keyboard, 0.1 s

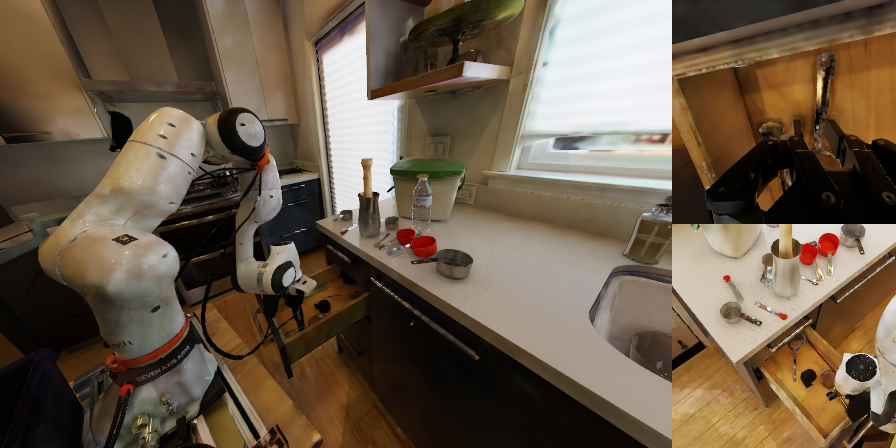R -194 657 563, 3 99 -11, -35 11 93, 30. Camera 379, -4 40 91, 100 9 0

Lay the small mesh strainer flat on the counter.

> f2
